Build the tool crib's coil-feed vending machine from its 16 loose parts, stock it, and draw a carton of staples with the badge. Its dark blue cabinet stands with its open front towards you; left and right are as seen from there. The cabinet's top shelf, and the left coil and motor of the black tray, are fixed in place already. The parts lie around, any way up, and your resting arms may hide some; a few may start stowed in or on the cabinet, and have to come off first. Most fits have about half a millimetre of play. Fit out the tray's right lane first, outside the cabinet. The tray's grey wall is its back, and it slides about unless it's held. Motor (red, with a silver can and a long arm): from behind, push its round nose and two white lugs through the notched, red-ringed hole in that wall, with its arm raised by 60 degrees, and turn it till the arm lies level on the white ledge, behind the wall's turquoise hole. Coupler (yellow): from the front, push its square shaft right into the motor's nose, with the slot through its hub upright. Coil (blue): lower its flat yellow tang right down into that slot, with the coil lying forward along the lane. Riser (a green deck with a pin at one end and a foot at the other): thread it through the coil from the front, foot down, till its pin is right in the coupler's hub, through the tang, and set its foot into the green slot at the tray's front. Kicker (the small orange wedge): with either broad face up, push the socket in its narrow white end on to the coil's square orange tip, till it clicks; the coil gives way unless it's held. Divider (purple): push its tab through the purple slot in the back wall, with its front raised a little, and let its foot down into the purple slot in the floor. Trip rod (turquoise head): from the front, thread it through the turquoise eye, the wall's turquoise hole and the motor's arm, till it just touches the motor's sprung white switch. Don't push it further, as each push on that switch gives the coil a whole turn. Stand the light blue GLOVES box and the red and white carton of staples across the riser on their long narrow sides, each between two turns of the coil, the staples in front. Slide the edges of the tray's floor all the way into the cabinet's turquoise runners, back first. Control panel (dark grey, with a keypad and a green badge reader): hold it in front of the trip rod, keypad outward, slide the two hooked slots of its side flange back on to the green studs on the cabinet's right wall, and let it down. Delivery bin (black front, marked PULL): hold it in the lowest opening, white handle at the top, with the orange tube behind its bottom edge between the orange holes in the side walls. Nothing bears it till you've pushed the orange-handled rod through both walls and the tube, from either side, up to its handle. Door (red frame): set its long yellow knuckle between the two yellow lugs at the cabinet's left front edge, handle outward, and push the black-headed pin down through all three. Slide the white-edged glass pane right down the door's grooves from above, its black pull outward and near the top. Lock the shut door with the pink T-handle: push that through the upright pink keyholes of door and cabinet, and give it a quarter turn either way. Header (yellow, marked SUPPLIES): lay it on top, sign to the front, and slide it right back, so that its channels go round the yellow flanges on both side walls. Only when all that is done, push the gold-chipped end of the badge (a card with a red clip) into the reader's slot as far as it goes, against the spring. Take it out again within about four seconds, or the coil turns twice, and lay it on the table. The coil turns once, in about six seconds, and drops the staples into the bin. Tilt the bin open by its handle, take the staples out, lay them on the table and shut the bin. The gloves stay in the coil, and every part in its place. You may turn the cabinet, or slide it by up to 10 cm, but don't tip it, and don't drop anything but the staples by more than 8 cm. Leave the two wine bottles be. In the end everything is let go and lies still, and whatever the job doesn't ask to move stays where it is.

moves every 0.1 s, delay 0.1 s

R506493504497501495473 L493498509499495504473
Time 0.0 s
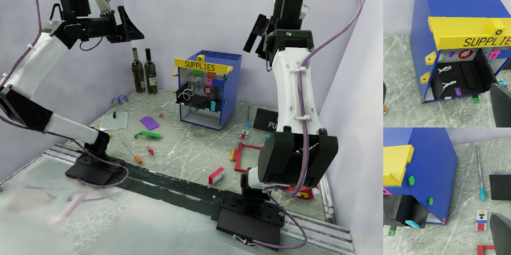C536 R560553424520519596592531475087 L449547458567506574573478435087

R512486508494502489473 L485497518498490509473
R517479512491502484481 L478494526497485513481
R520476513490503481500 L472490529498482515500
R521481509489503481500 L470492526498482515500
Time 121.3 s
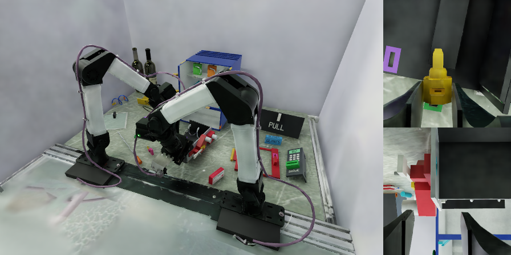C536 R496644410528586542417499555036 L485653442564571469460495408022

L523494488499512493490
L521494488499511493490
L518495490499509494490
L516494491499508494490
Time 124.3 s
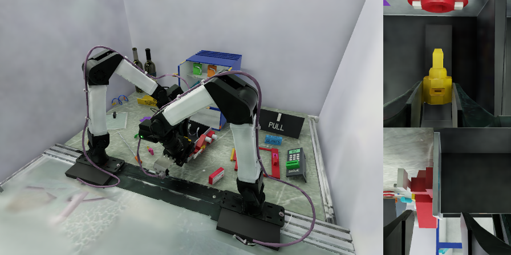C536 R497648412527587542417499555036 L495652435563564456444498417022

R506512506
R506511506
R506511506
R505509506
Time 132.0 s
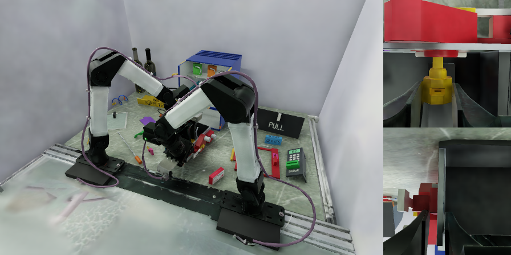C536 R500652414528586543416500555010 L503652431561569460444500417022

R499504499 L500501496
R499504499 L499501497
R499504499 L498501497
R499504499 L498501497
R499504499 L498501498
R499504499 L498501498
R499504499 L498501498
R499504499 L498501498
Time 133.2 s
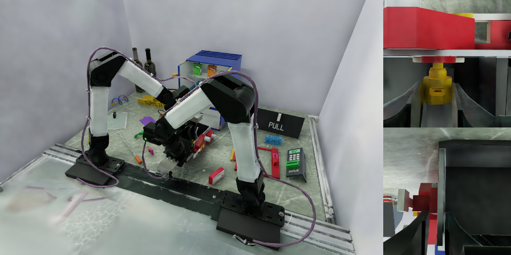C536 R500652414528586543416500555010 L503653430561568460444501417022

R499504499 L498499499
R499504499 L498499499
R499504499 L498499499
R499504499 L498499499
R499504499 L498499499
R499504499 L498499499
R499504499 L498499499
R499504499
R499504499
R499504499
R499504499
R499504499
R499504499 L502500498
R499504499 L505500497
R499504499 L507500496
R499504499 L510500495
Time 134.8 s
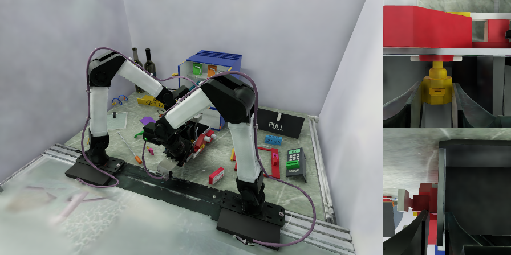C536 R500652414528586543416500555010 L503652430561568460444501417022

R499504499 L512500494
R499504499 L514499493499499500490
R499504499 L514499493
R499504499 L512500493
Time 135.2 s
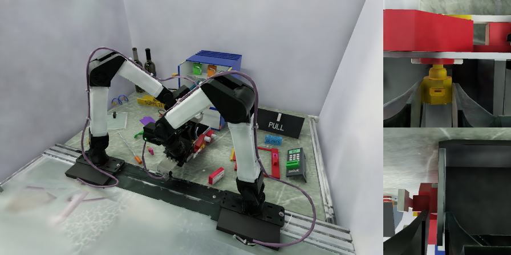C536 R500652414528586543416500555010 L504652430561569461445501417022

R499504499 L511500494
R499504499 L508500496
R499504499 L508500496
R499504499 L508501496
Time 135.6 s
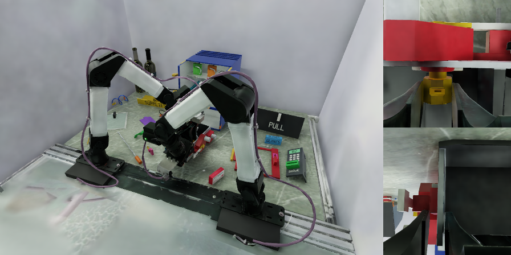C536 R500652414528586543416500555010 L504652429561570462445502416022

R499504499 L508500496
R499504499 L507500497
R499504499 L504500498
R499504499 L503500499
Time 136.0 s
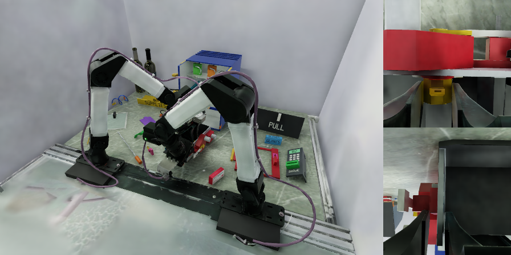C536 R500652414528586543416500555010 L506652429561570461446501416022

R499504499 L503500499
R499504499 L502500499499501499514
R499504499 L501500499500501500510
R499504499 L501500499500501500509
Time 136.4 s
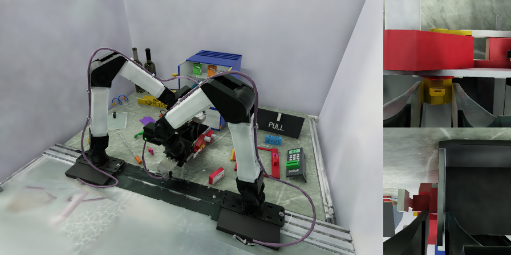C536 R500652414528586543416500555010 L506652428560569461445500416027

R499504499 L499500503
R499504499 L499500503
R499504499 L499500504
R499504499 L499500504
R499504499 L499500504
R499504499 L499500503
R499504499 L500500503
R499504499 L499500503
R499504499 L499501503
R499504499 L499501503
R499504499 L500501503
R499504499 L499501503
R499504499 L499501503
R499504499 L500500503
R499504499
R499504499 L493492505
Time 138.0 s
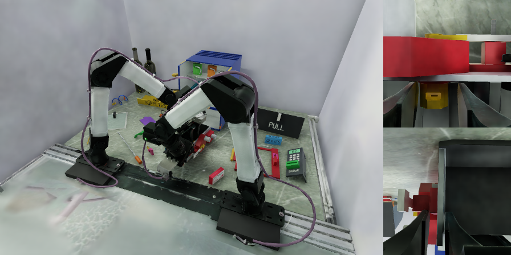C536 R500652414528586543416500555010 L506652427560569460444500417031

R499504499 L487483510
R499504499 L482473513500498500500
R499504499 L479462517
R499504499 L483445520499492501500
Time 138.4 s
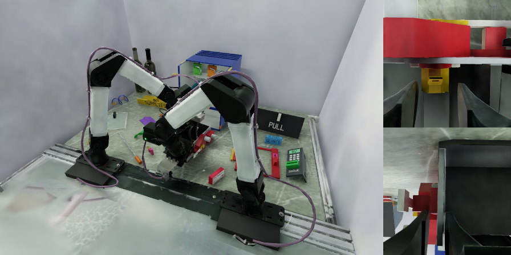C536 R500652414528586543416500555010 L503650430559571461445499416031

R499504499 L486434522498488504500
R499504499 L486434525496482508500
R499504499 L480441528495477512500
R499504499 L473455530493473515495
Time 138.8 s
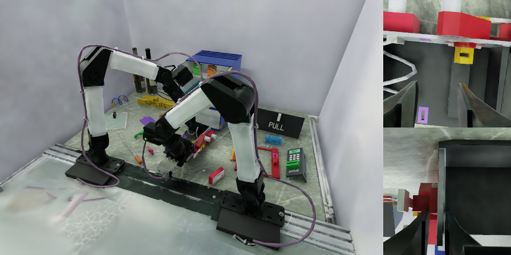C536 R500652414528586543416500555010 L503631439564570468453502412031

R499504499 L470463530492471517500
R499504499 L470469530492470516500
R499504499 L471473531492469515500
R499504499 L471480531491469515500
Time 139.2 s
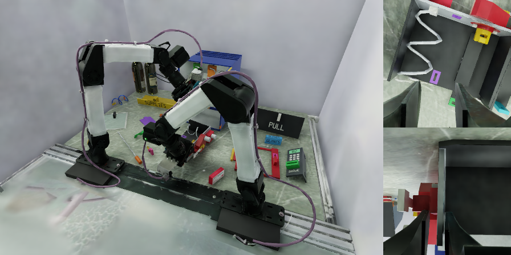C536 R500652414528586543416500555010 L499616450564575481476496403027

R499504499 L471486532491468515500
R499504499 L472489531491468515500
R499504499 L472489531491468514500
R499504499 L472489531492468512500
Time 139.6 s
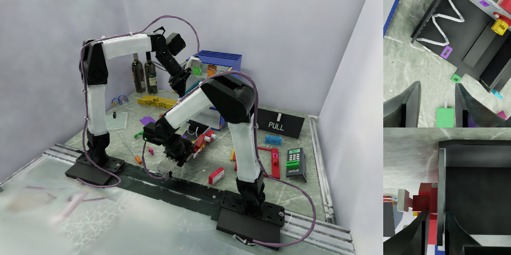C536 R500652414528586543416500555010 L494608460560580494504490401027

R499504499 L471490531493468511500
R499504499 L469493530493468511500
R499504499 L470493530493467510500
R499504499 L470495530494467510500
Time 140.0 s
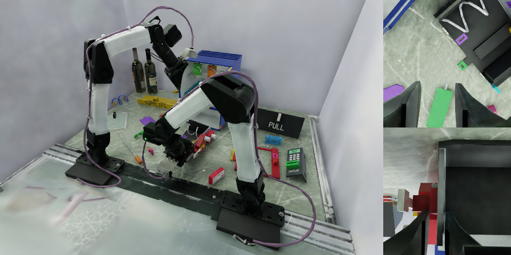C536 R500652414528586543416500555010 L488602470554584507531488406027

R499504499 L469496530494467509500
R499504499 L468497529495467508500
R499504499 L468498529495467508500
R499504499 L475501520496474506500
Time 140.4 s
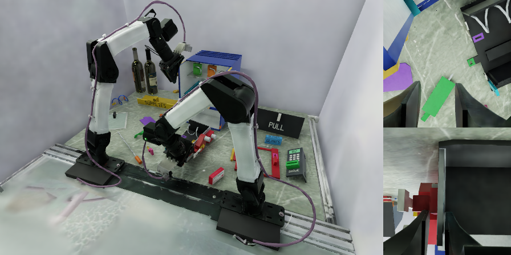C536 R500652414528586543416500555010 L481599479545587518556487418027

R499504499 L477502519496476506500
R499504499 L478503516496478505500
R499504499 L478501518497478504500
R499504499 L481502515498482504500
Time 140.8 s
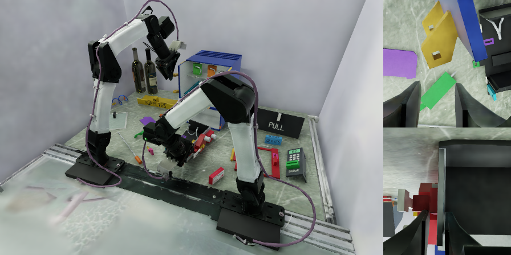C536 R500652414528586543416500555010 L476598485538589524572488431027

R499504499 L483502512499484504500
R499504499 L486502511499486503500
R499504499 L486503511499486503500
R499504499 L485503512499487503500
